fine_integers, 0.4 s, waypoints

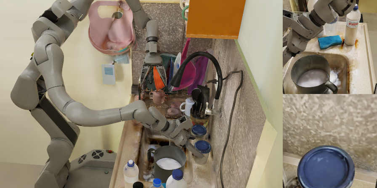R 726 -251 218, 71 19 -68, 27 -96 0, 119. L 480 -40 442, 9 -76 -64, -99 -12 0, 119. Camera 553 -1302 1246, -9 82 -56, 99 11 0
72552,-25075,21775,-27618,-3746,-12040,11914,48034,-4009,44171,18147,-16119,8506,11881

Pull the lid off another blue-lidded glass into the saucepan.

74907,-24275,20774,-27480,-3664,-12176,7648,48030,-4020,44172,18149,-16122,8492,11961
